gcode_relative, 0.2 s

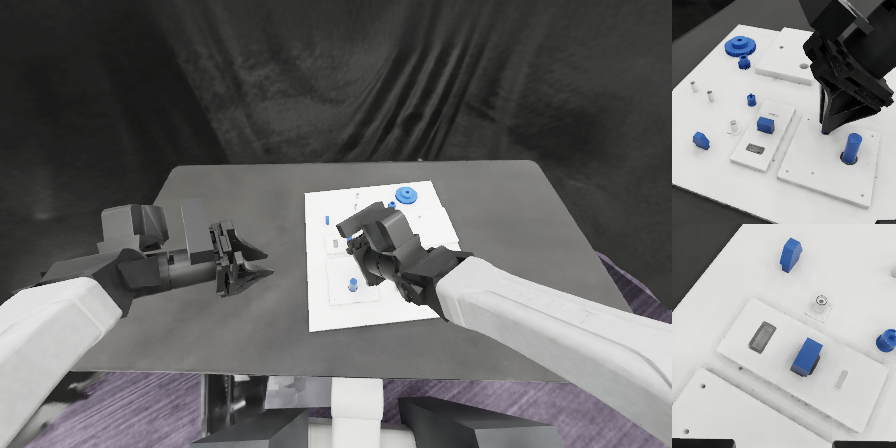R 364 -21 34, 54 34 -77, 53 -85 -1, 10. L 344 182 130, 37 -82 -43, -91 -41 0, 35. Camera 157 37 547, 54 1 -84, -4 -100 -4

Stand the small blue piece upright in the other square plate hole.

T1 G91 G1 X2.3 Y1.1 Z3.4 A0.3 B-0.5 C-0.1 S26.8
T2 G91 G1 X0.0 Y0.0 Z0.0 A0.0 B0.0 C0.0 S35.0
